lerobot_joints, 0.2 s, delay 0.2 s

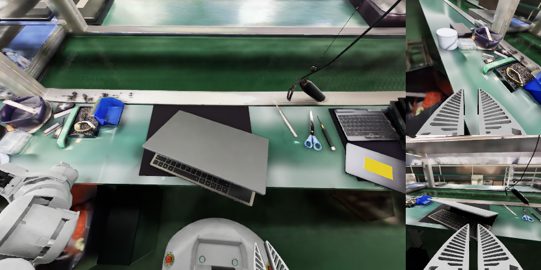R joints -104 -1 -25 -147 -6 -56 -8, 285 -41 158, 93 20 -31, 21 -98 0, 15. L joints 41 -14 -34 -77 -6 44 54, 430 534 75, 38 64 -67, 91 -40 12, 28. Base. Camera 334 77 554, 46 5 -89, 7 -100 -1
{"right_j1.pos": -103.8, "right_j2.pos": -0.9, "right_j3.pos": -24.7, "right_j4.pos": -146.7, "right_j5.pos": -6.0, "right_j6.pos": -56.0, "right_j7.pos": -8.4, "right_grip.pos": 12, "left_j1.pos": 41.2, "left_j2.pos": -13.7, "left_j3.pos": -34.5, "left_j4.pos": -77.3, "left_j5.pos": -6.1, "left_j6.pos": 43.7, "left_j7.pos": 54.2, "left_grip.pos": 23, "forward.pos": 0.0, "left.pos": 0.0, "turn_left.pos": 0.0}

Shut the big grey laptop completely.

{"right_j1.pos": -103.8, "right_j2.pos": -0.9, "right_j3.pos": -24.7, "right_j4.pos": -146.6, "right_j5.pos": -6.0, "right_j6.pos": -56.0, "right_j7.pos": -8.4, "right_grip.pos": 13, "left_j1.pos": 41.3, "left_j2.pos": -13.7, "left_j3.pos": -34.5, "left_j4.pos": -77.3, "left_j5.pos": -6.1, "left_j6.pos": 43.7, "left_j7.pos": 54.2, "left_grip.pos": 23, "forward.pos": 20.5, "left.pos": 0.0, "turn_left.pos": 0.0}
